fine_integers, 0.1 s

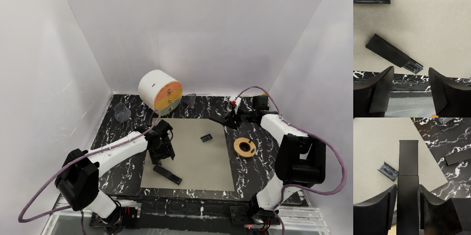R 423 -236 150, 46 75 -47, 86 -51 2, 34. L 233 80 93, 20 -14 -97, 31 -93 20, 56. Camera -81 8 817, 62 2 -78, -1 -100 -3
42280,-23603,14989,-20252,-11734,-12330,3392,23299,7994,9327,29179,4908,2579,5618

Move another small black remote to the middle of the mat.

44372,-26529,13937,-20738,-10962,-12412,1808,22007,8574,8291,29415,7049,2395,5599
